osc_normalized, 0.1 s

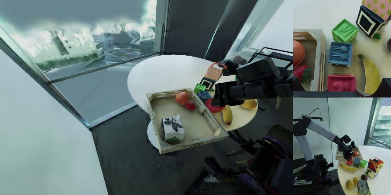R 355 -34 70, 58 -27 -77, -43 -90 0, 46. Camera 307 422 423, 58 -39 -72, -56 -83 0

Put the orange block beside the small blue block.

[0.018, -0.006, -0.024, 0.000, 0.002, 0.011, -0.10]
